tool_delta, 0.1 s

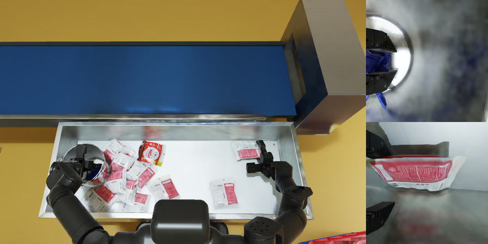R 434 1455 513, -6 68 73, -6 -73 68, 81. L -531 1482 415, 7 96 27, 100 -4 -8, 37. Camera 1510, -1 90 43, 100 1 0

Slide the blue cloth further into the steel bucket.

R500500500500500500499 L503495503503501501472
